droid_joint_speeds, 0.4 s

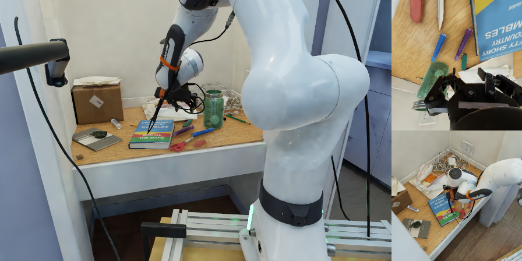R joints 39 41 -14 -100 -21 156 63, 673 309 90, 39 -10 -91, 26 97 0, 68. Camera -465 144 482, 92 9 -39, 10 -99 0

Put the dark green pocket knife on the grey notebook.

[0.01, 0.00, -0.02, 0.00, 0.02, 0.01, -0.02, 0.23]
